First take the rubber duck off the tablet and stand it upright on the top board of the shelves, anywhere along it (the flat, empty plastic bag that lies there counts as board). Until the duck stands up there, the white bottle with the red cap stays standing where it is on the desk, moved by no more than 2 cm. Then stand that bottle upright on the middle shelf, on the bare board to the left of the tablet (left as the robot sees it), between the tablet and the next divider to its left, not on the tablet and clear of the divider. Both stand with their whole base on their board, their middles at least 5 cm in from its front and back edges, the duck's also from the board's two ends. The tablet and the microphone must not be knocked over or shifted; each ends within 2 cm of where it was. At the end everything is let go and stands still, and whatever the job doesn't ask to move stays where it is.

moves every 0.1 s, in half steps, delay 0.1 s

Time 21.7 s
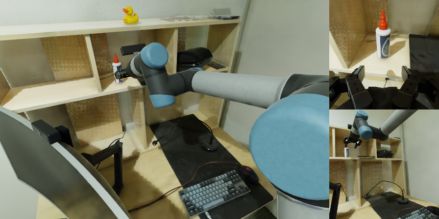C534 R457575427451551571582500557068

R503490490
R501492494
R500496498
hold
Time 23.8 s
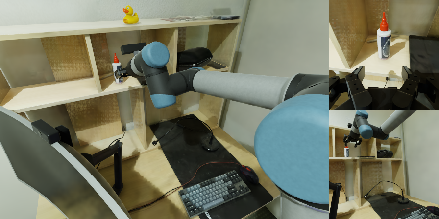C534 R457573426451550571582500557068

hold
hold
hold
hold
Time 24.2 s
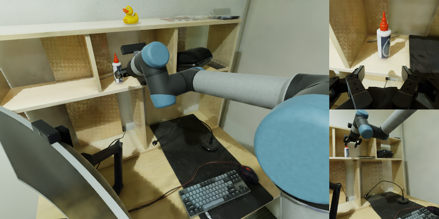C534 R457574426451550571582500557068

hold
hold
hold
hold
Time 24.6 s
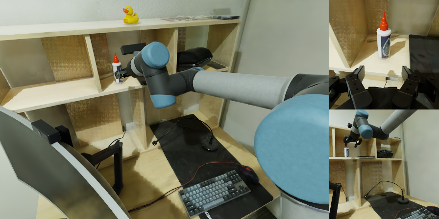C534 R457574426451550571582500557068

done
